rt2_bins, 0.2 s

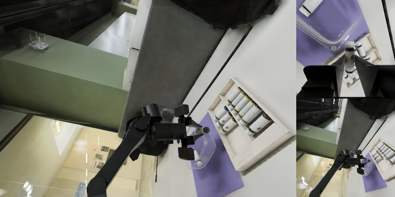R 534 -27 102, 27 -1 -96, 82 -52 23, 20. Camera 195 -382 390, 78 61 -13, 5 -28 -96

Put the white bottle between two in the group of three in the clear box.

0 137 158 128 123 121 65 216
